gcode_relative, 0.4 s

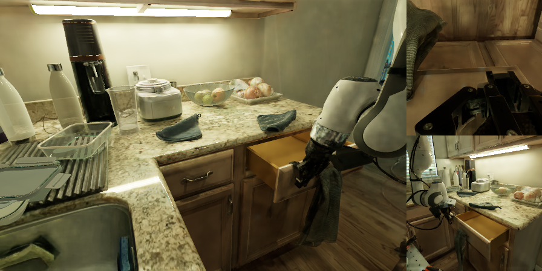R 414 136 -104, 22 7 -97, 19 98 11, 20. Camera 149 697 312, 76 -51 -40, -57 -82 -4

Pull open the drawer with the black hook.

G91 G1 X-13.6 Y3.2 Z0.3 A0.1 B1.4 C-0.2 S0.2
